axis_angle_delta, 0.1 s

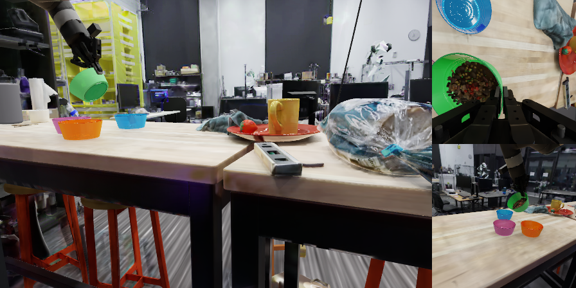R 515 137 204, 2 -53 -85, 6 -84 53, 3. Camera -182 -552 131, 91 37 -19, 38 -93 -1

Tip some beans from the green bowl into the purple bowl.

position: -0.7 1.0 -0.9; rotation: -0.88 0.27 -0.40 7.3; gripper: 0.0
